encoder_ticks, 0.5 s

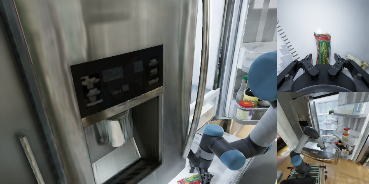R joints -207 -40 113 -163 -78 -87, 573 -83 -171, 11 18 -98, 87 -50 1, 85. Camera 276 540 617, 66 -61 -43, -69 -72 -5
-305,1590,3328,192,1160,1062,85

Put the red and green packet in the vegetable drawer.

-302,1599,3323,191,1156,1065,45
